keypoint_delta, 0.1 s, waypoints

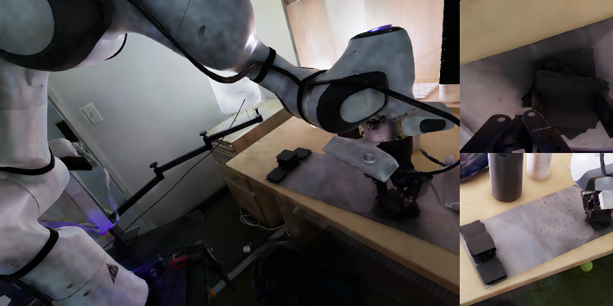R 211 422 390, 0 100 0, -31 0 95, 51. Camera 457, -18 42 89, 92 38 0

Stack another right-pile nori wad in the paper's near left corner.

R499488501487500539511499463
